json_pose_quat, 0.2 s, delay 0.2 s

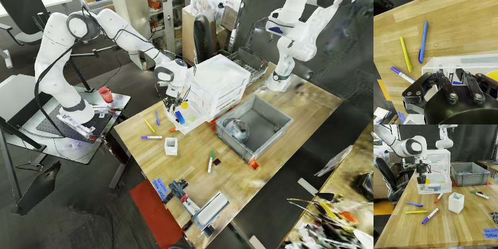R 562 193 84, -19 -17 -97, 71 65 -26, 32. Camera 861 -492 924, -16 57 -81, 97 26 0
{"arm": {"position": [0.562, 0.193, 0.084], "rotation": [0.054, -0.399, -0.908, 0.117], "gripper": 0.032}}

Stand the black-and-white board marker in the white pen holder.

{"arm": {"position": [0.570, 0.189, 0.079], "rotation": [0.046, -0.404, -0.903, 0.140]}}
